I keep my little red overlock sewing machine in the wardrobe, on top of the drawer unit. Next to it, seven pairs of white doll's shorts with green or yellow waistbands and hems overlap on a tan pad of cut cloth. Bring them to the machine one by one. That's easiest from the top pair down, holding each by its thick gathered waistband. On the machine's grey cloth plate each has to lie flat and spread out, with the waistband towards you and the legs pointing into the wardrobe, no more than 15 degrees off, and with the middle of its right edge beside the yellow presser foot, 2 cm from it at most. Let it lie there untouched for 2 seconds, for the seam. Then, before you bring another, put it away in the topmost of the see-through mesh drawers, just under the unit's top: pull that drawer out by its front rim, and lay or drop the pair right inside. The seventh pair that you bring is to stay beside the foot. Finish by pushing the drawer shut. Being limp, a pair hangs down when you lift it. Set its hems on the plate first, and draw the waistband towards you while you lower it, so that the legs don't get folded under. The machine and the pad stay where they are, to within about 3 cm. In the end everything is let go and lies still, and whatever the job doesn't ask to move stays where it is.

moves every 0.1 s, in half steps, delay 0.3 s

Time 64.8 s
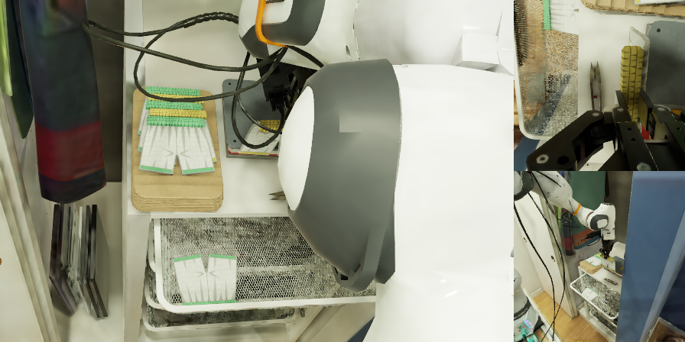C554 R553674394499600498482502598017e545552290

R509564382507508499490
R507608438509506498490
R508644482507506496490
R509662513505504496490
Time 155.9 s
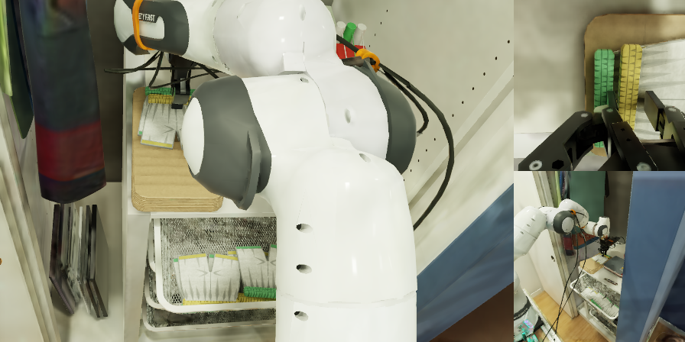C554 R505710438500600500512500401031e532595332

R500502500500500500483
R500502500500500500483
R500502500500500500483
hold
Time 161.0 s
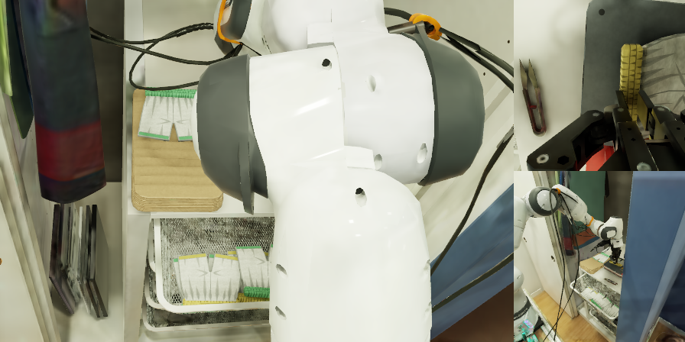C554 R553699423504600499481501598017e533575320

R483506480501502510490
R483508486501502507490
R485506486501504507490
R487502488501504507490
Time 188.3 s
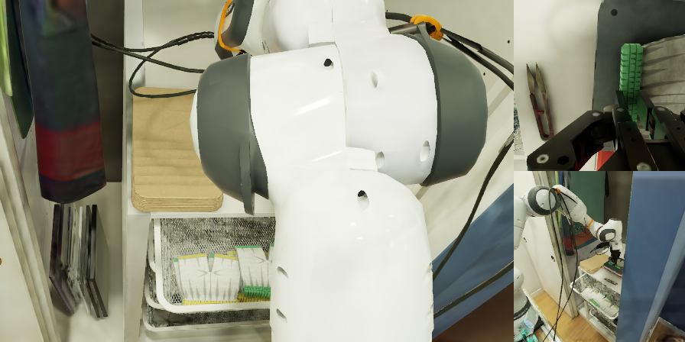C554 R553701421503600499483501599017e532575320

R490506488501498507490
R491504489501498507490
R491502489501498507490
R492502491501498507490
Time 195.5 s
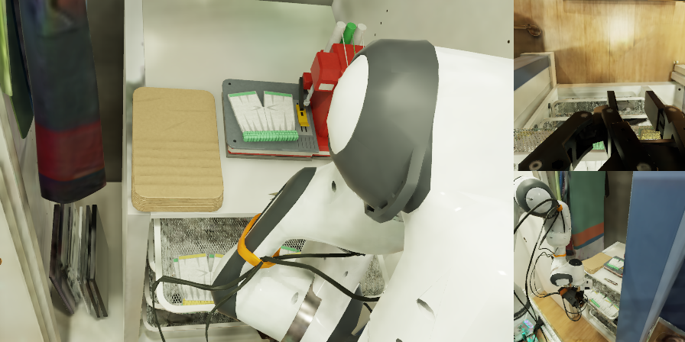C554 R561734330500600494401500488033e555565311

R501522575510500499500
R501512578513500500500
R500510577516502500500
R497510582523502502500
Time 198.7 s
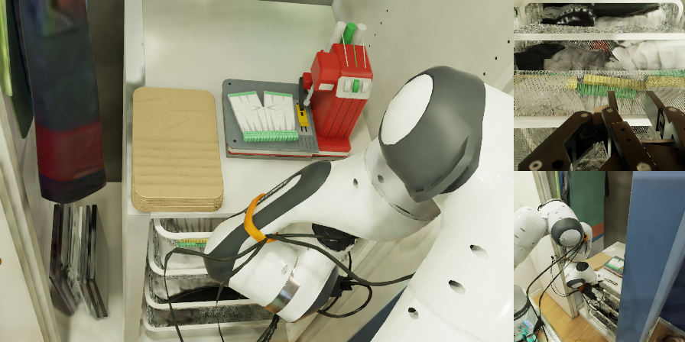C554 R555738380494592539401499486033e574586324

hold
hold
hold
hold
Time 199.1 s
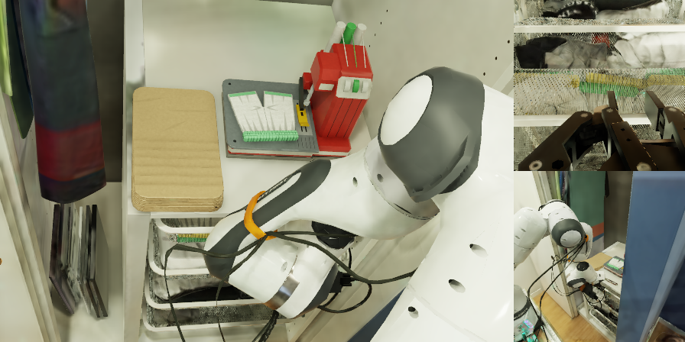C554 R556738382495591540401500487033e574586324

R504494489496500498540
R505488478492500499540
R508470448482500497540
R508454417470500496540
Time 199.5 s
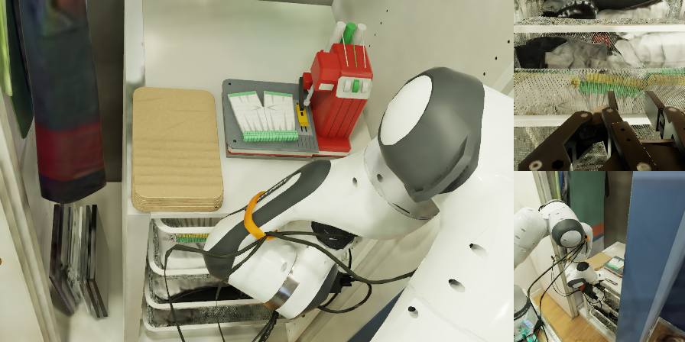C554 R556738382495591540401500487036e574586324

R507444394465498496533
R508440374462498496523
R509450379466498495514
R510464389470500496500
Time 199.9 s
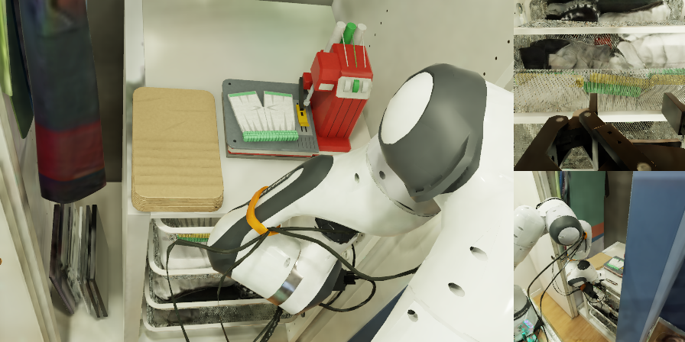C554 R557735380495593536401500487075e571581321

R507480407476500497500
R503492421480502499500
R502500432483502499500
R501504436484502500500
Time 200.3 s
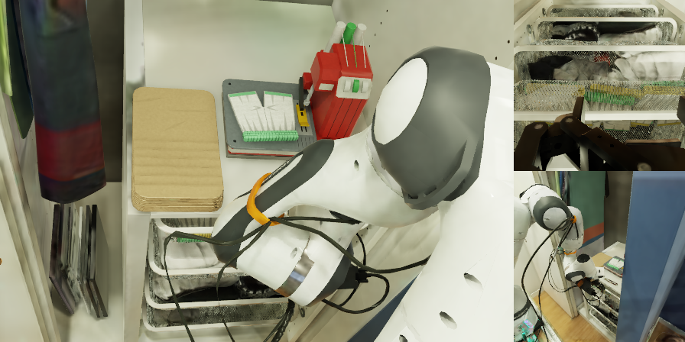C554 R558728373497596528401501486088e566571315

R500504439484502500500
R502504441484502500500
R501500452489502499500
R500496469494500500500
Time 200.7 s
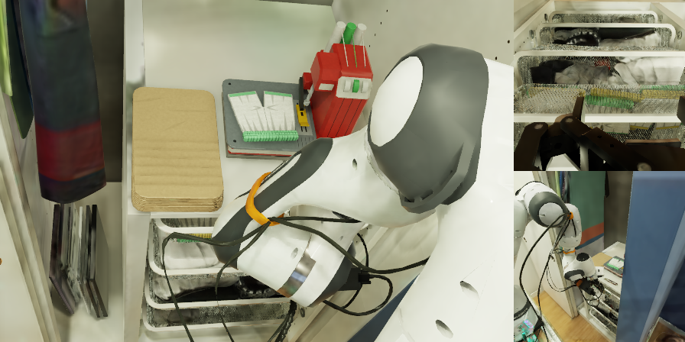C554 R558728370497597525401501486088e564569314

R500496484
R500498494
hold
R501502504
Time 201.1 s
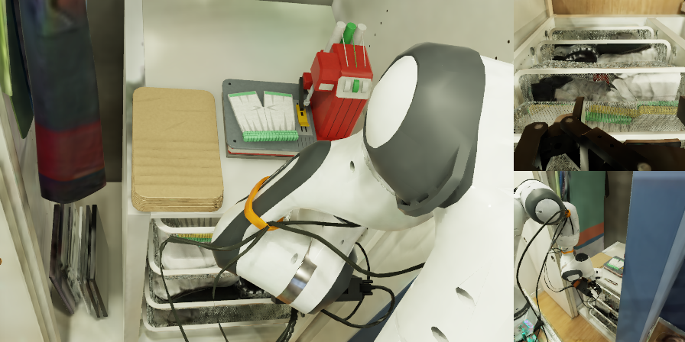C554 R558728364498598521401500487088e563567312

R500504506
R500504506
R500504506
R500504506
R500504506
R500504506
R500504506
R501504504
R500504503
R498504501
R496504501
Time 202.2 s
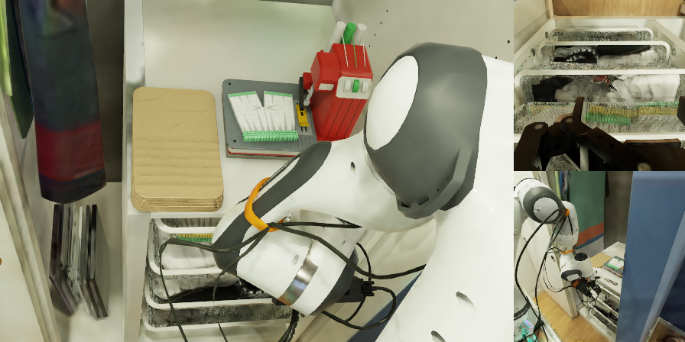C554 R559727364498598521401500487088e563567312

R497504500
hold
hold
hold
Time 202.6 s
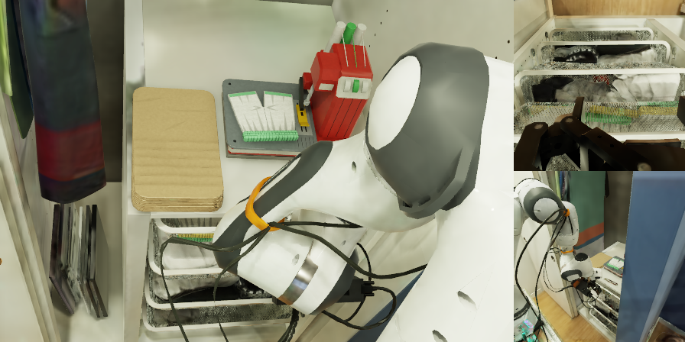C554 R559728364497598521401500487088e563567312

hold
hold
hold
hold
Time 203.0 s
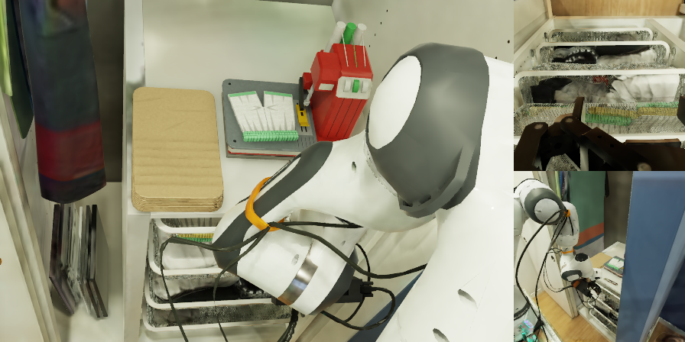C554 R558728364497598521401500487088e563567312

done
